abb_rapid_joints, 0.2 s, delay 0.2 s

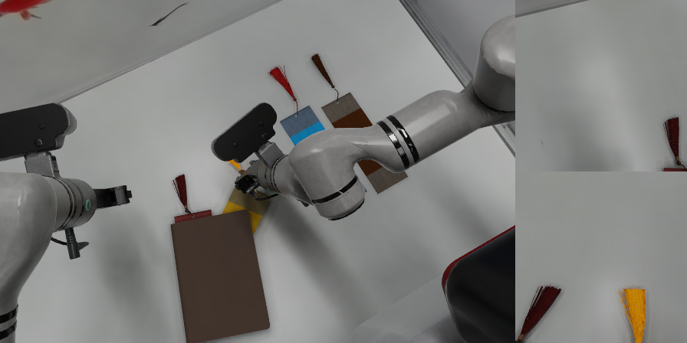R joints 90 115 -148 -67 52 69 82, 367 78 64, 41 10 -91, 24 -97 0, 21. L joints -40 -66 100 88 107 94 -196, 395 300 186, 23 -7 -97, -28 -96 0, 20. Camera 169 172 806, 24 -13 -96, -48 -88 0
T_ROB_R: MoveAbsJ [90.0,115.0,-148.3,-67.4,51.9,68.9,82.0], vmax, fine, tool0;
T_ROB_R: g_MoveTo 21.1;
T_ROB_L: MoveAbsJ [-39.9,-66.0,99.6,88.4,106.6,93.5,-195.7], vmax, fine, tool0;
T_ROB_L: g_MoveTo 19.6;

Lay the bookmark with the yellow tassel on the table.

T_ROB_R: MoveAbsJ [90.3,116.2,-148.9,-64.7,50.8,67.6,82.0], vmax, fine, tool0;
T_ROB_R: g_MoveTo 27.6;
T_ROB_L: g_MoveTo 20.3;
